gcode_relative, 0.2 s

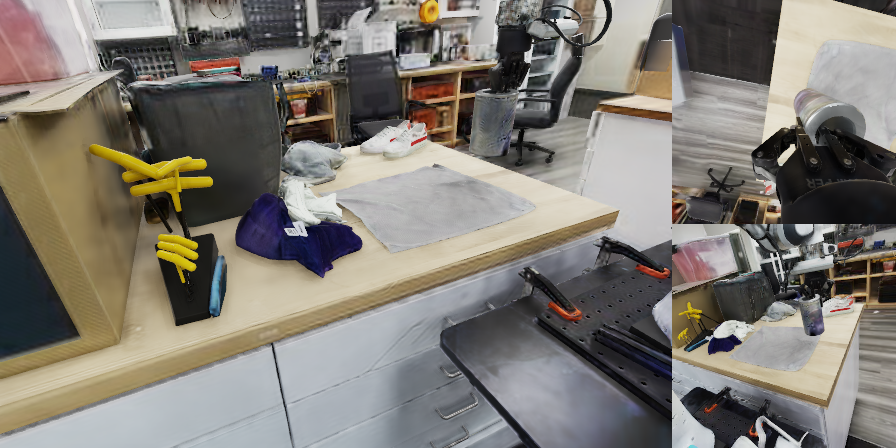R 572 -194 210, 3 -2 -100, -17 98 -2, 20. Camera -104 561 374, 82 -33 -47, -40 -91 -6

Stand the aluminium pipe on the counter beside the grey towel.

G91 G1 X9.9 Y-31.0 Z-25.6 A-0.1 B-0.1 C-0.9 S0.2
